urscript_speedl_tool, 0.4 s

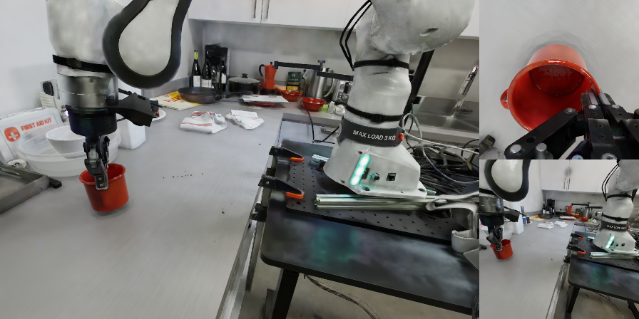R -267 282 408, -6 100 -3, 36 -1 -93, 5. Camera 373, 3 45 89, 100 -7 0

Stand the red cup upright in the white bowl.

speedl(in_tool([-0.046, -0.079, -0.152, 0.08, -0.03, -0.02]), a=5)
rq_move(254)
